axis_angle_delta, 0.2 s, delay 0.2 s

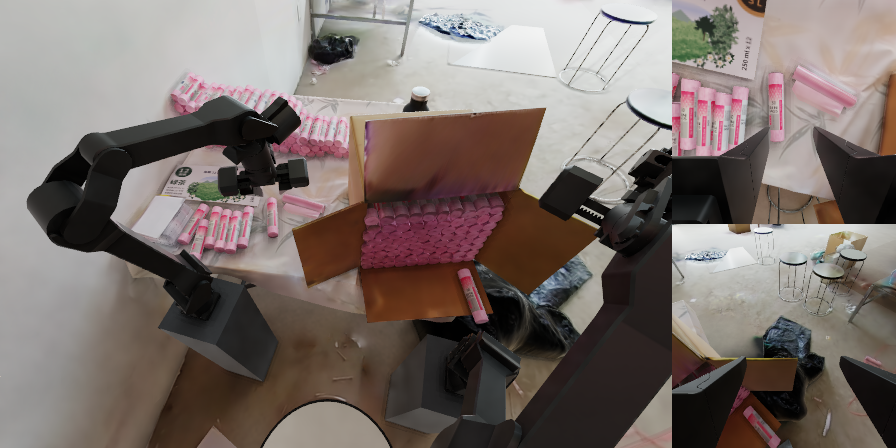R 181 -382 331, 72 -39 -57, -48 -88 0, 86. L 255 199 135, 26 8 -96, 40 -92 3, 39. Camera -155 -71 653, 56 15 -81, 26 -97 0

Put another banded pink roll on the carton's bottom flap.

right position: 0.0 0.0 0.0
left position: 0.9 2.1 -5.2; rotation: 0.95 0.23 0.21 2.8; gripper: 3.9
